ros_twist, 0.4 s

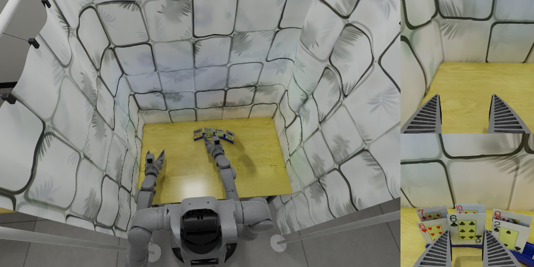R 599 -86 79, 87 18 -47, 16 -98 -9, 58. L 494 273 101, 86 0 -50, 1 -100 1, 89. Camera -147 -12 1447, 49 -1 -87, -6 -100 -3

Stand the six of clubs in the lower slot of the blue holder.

right_twist: {linear: {x: 0.014, y: -0.004, z: -0.015}, angular: {x: 0.16, y: 0.07, z: -0.33}}
right_gripper: {position: 0.048}
left_twist: {linear: {x: 0.000, y: 0.000, z: 0.000}, angular: {x: 0.00, y: 0.00, z: 0.00}}
left_gripper: {position: 0.090}
